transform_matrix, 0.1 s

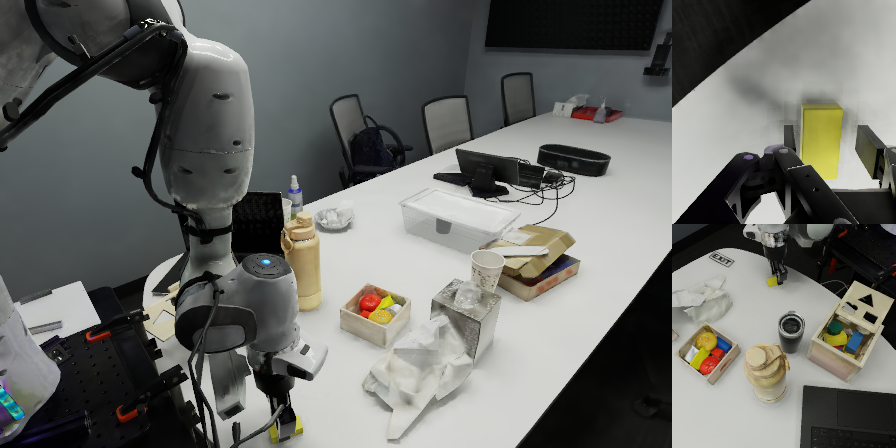R 340 -190 27, -2 2 -100, 31 95 1, 50. Camera 116 -632 675, 57 69 -45, 76 -65 -2
matrix: -0.951 0.310 -0.021 0.340 0.309 0.951 0.016 -0.190 0.025 0.009 -1.000 0.027; gripper: 0.050

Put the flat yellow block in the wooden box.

matrix: -0.953 0.301 -0.003 0.346 0.301 0.953 0.002 -0.195 0.004 0.001 -1.000 0.017; gripper: 0.037
